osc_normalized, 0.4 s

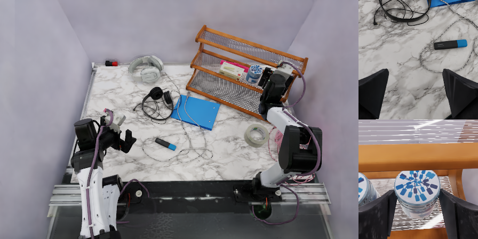R 469 -411 212, 86 -50 -12, -50 -87 4, 64. L 207 257 181, 72 -49 -49, -54 -84 4, 87. Camera -167 45 956, 49 -1 -87, -1 -100 1

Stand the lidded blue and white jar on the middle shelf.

[0.008, -0.001, -0.027, -0.001, -0.004, -0.001, 0.36, 0.000, 0.000, 0.000, 0.000, 0.000, 0.000, -0.95]
